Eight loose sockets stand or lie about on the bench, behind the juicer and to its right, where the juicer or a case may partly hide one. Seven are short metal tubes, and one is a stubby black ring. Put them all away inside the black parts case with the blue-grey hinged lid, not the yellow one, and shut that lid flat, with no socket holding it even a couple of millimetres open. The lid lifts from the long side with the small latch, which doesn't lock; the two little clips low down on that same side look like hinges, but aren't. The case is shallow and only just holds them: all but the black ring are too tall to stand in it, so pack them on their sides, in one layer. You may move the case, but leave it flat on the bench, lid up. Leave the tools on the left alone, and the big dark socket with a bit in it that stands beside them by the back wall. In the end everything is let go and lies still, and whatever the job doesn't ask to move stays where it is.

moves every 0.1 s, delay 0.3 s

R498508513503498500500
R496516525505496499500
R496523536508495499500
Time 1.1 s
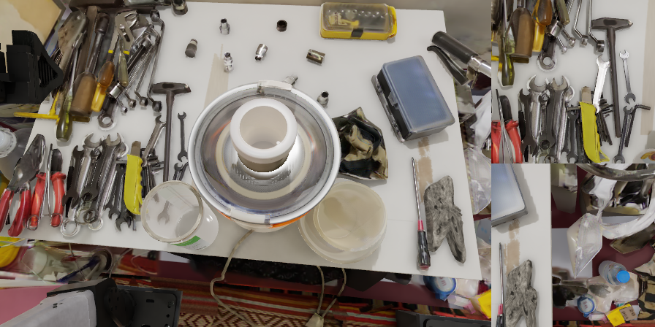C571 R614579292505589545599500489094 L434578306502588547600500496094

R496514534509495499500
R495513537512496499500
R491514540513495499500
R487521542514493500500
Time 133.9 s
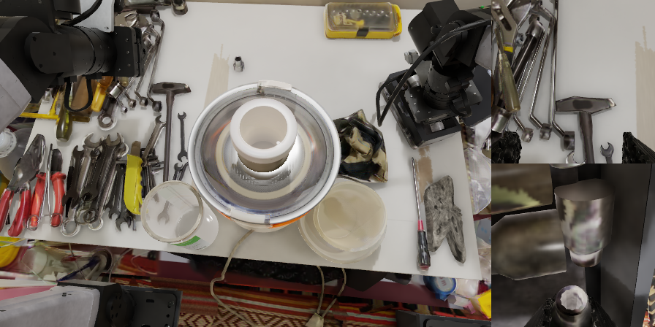C571 R591648325533594499592467520019 L450608339505578562600499492056

R500495500
R500495500
R500495500
R500495501
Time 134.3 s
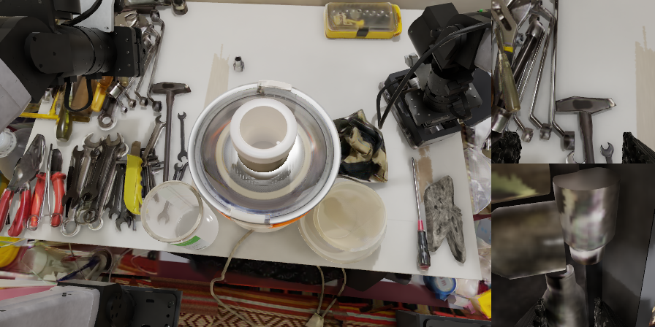C571 R591649324534594499592467520026 L450608339505578562600499492056

R499480500
R498464500
R496450498
R493440497
R481448499501494504500
R470461501500488508500
R472477499498489507500
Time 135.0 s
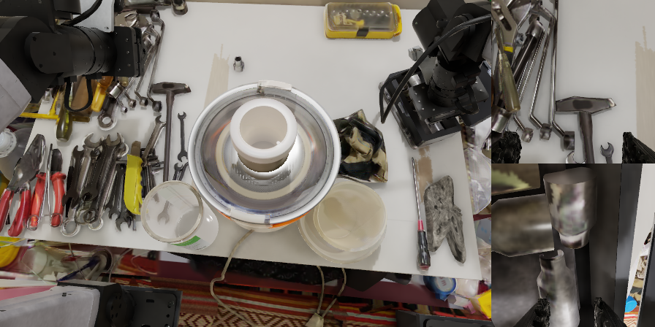C571 R591643325533594500592467520026 L450608339505578562600499492056

R465485503499484509500
R460487507500482510500
R467488507500484509500
R461490511501482510500
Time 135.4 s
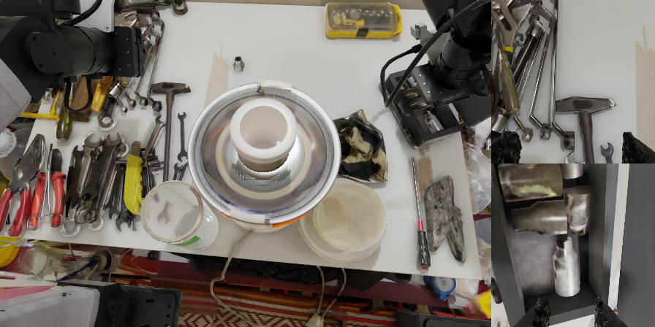C571 R585633327528596505593472525026 L450608339505578562600499492056

R457495512501480511500
R464498510500484509500
R459502512500482509500
R454507514500480510500
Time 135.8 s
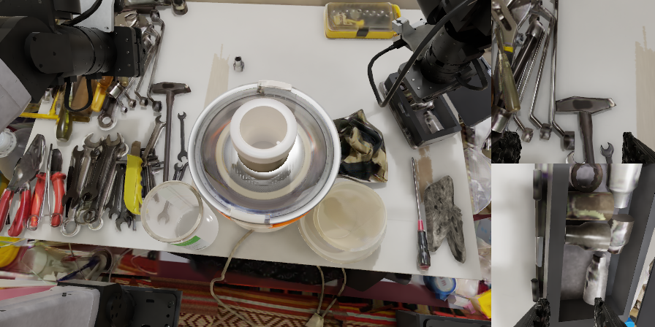C571 R577630329519598510590479538026 L450608339505578562600499492056

R461509512500483509500
R457510511500481510506
R453508513501479511506
R460507514502482509500
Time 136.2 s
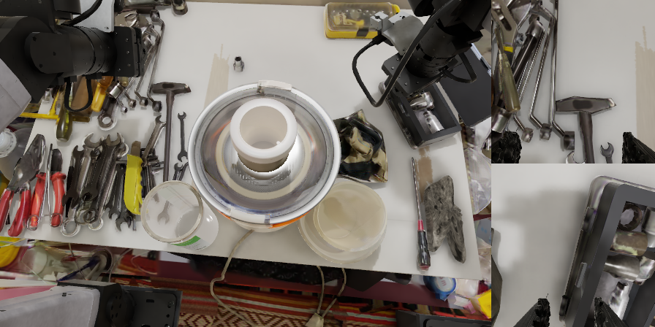C571 R567629331509599512584486552026 L450608339505578562600499492056

R454508513502480510500
R450508511502478511500
R458507511502482510500
R454508509503481510505
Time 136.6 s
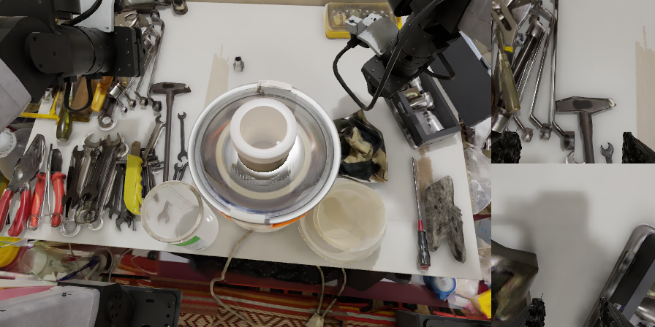C571 R557630333499599512575492565031 L450608339505578562600499492056

R450508508503479511505
R457507509503482510500
R452507508503480511500
R449508506503478512500
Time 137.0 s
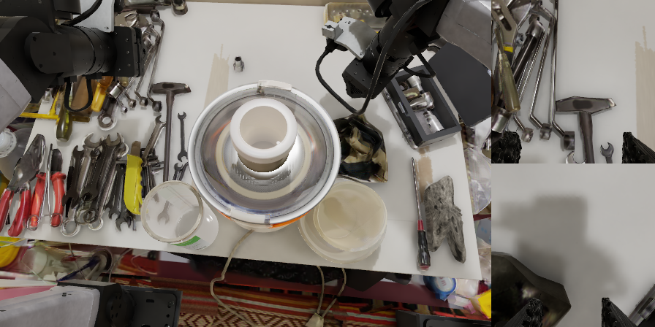C571 R547632334490599512564497577034 L450608339505578562600499492056

R458506506503482510500
R453507503503480511505
R449507501504478512505
R456506504504482511500
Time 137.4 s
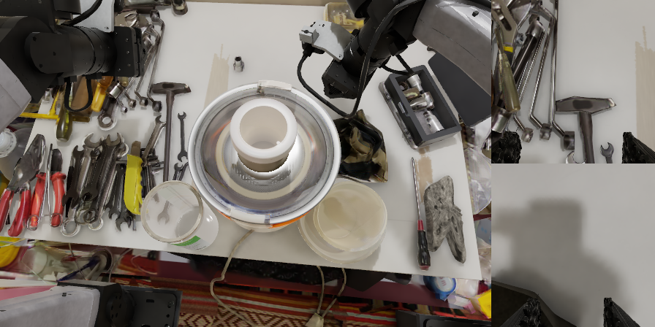C571 R537633335480597512550500586035 L450608339505578562600499492056

R455507501503482511500
R457507500503482511500
R457506501504482511500
R465506500503486509500
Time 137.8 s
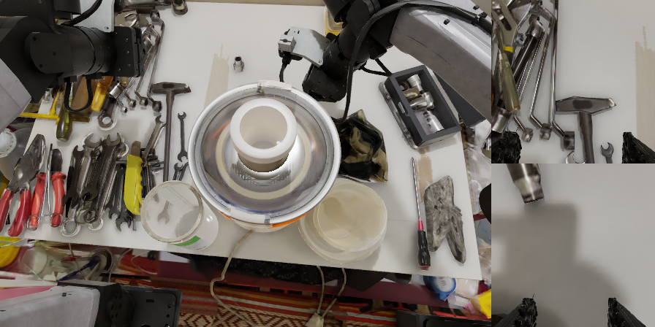C571 R527634334471595509536502593040 L450608339505578562600499492056

R468505500503488508500
R470504500502489508500
R471504501502489508500
R472505500502490508500
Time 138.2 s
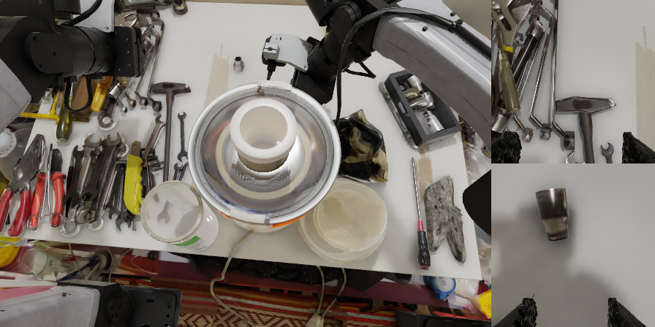C571 R519636333465593507523502597040 L450608339505578562600499492056

R473506499502490507500
R474506499502491507500
R474507499501491506500
R474507499501491506500
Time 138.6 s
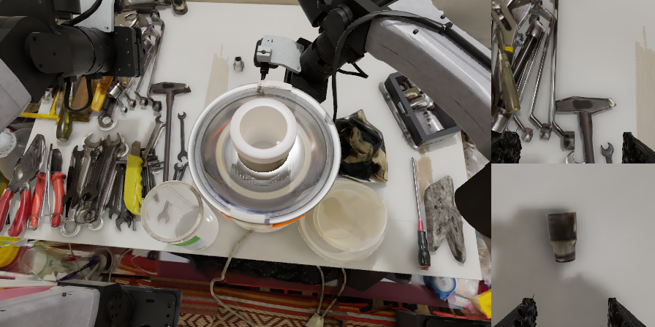C571 R515635333461592506517501599040 L450608339505578562600499492056

R478506499501492506500
R482505497500494505500
R484505498500495505500
R485505499500496504500
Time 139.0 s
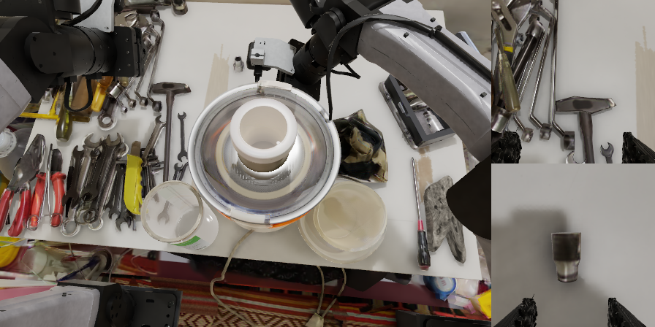C571 R512636333458591505511500599040 L450608339505578562600499492056

R486505499500496504500
R486505499500496504500
R487505500500497503500
R491503500500498502500
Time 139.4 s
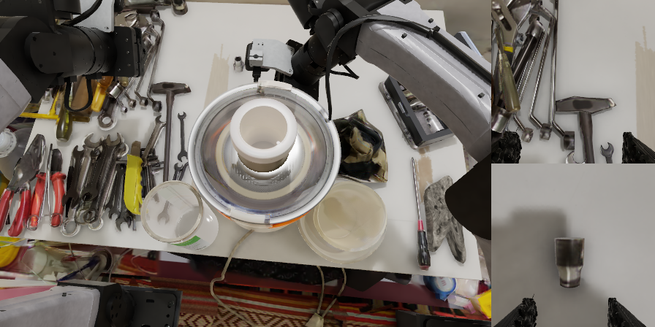C571 R511636333457590504510500600040 L450608339505578562600499492056

R495500501
R499497502
R500497502
R501499501
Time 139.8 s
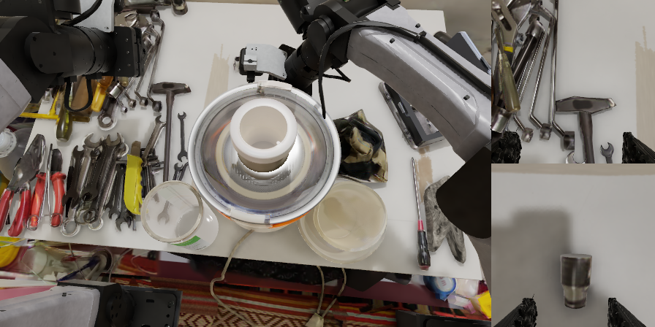C571 R508638332455589502507501600040 L450608339505578562600499492056

R502502500
R502502500
R502502500
R502502500
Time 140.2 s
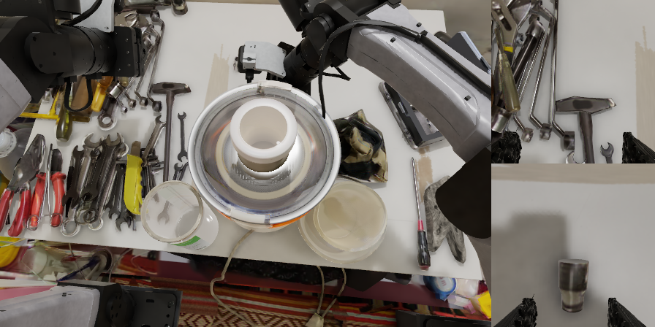C571 R507637332454589503506500600040 L450608339505578562600499492056

R502502500
R502501500
R502501500
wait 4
R515496503499506498500
R529491507499513496500
R530490506499513495500
R540481509500518494500
R543468512503521494500
R537466509504518495500
R539467509504519494495
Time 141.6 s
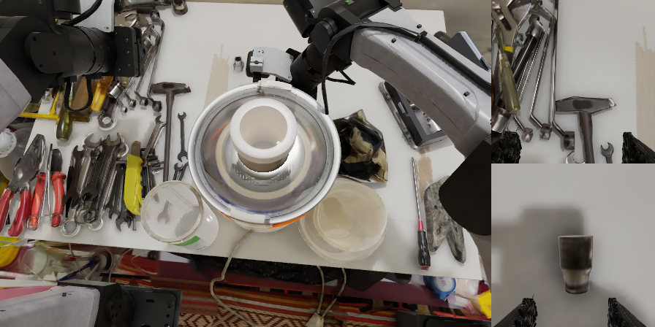C571 R513641332458591501513505599040 L450608339505578562600499492056

R543472507503521493495
R538478503502519493500
R543478502502520493491
R546476502502522492494
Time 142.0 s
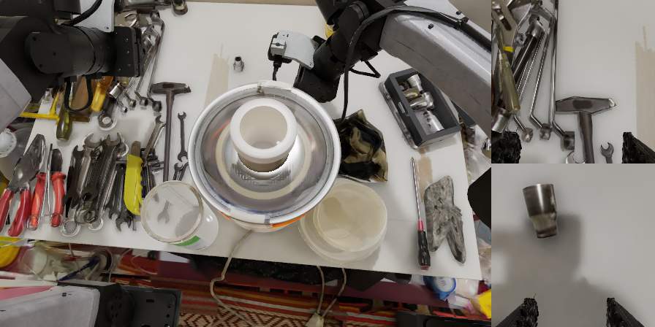C571 R523637335463592507529504596037 L450608339505578562600499492056

R539477501503519493495
R543476501503520493491
R547478498503521492494
R540480497503518493500
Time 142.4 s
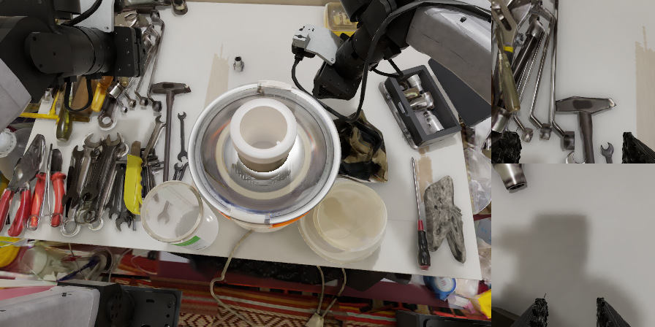C571 R534635336470595511545504589028 L450608339505578562600499492056

R544480497503520492491
R547481496503522492494
R540483495502519493494
R544484494502520492493
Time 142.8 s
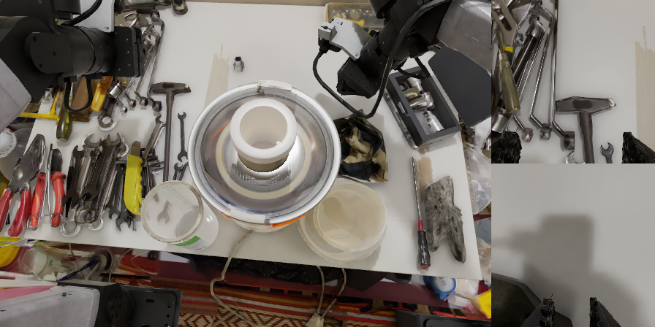C571 R544633335477596513559503581020 L450608339505578562600499492056

R546486491502522491495
R539487489502518491500
R543488489502520491495
R545490488502521490495
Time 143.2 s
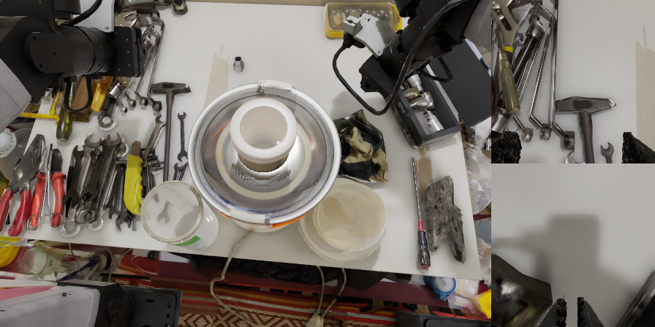C571 R555633334485598515571501570008 L450608339505578562600499492056

R540491488501518491500
R541492488501519490500
R539493488501518490500
R539495484501517490500
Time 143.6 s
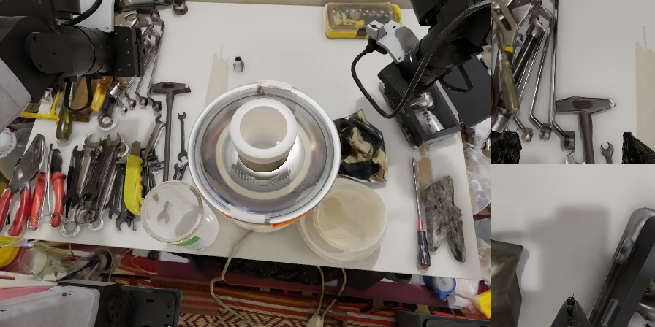C571 R565634331494599513582498558000 L450608339505578562600499492056

R530491489502513491500
R527490491503512492500
R523490492503511492500
R524491490502510492500
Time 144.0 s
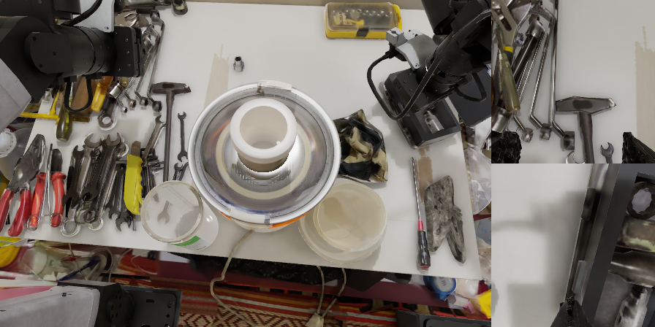C571 R574637328501600509589495546000 L450608339505578562600499492056

R524491491502510493500
R522490492503509493500
R521490492503508493500
R519489492503507493500
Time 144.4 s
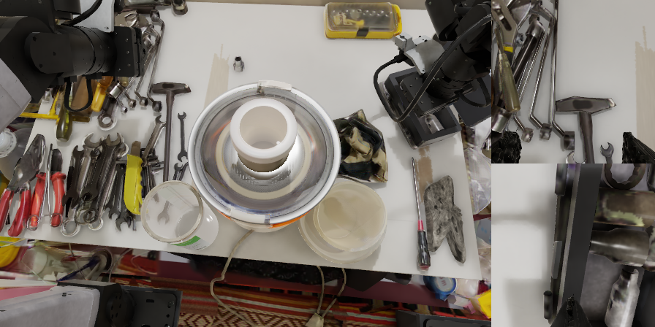C571 R578638326505600507592492540000 L450608339505578562600499492056

R519489493503507493500
R519488493503507493500
R517487494504506494500
R515487495504505495500
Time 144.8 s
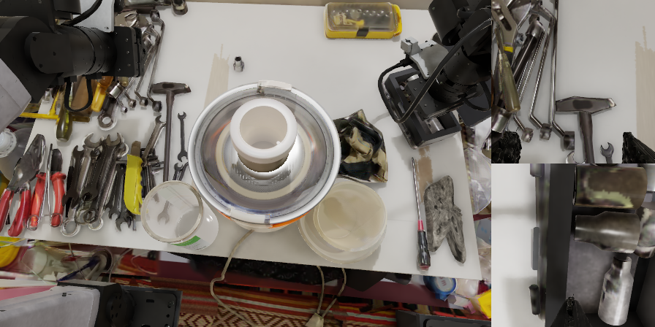C571 R581640324508600505593491535000 L450608339505578562600499492056

R513486496504504495500
R512485497504504495500
R511485497504503495500
R512485497504503495500
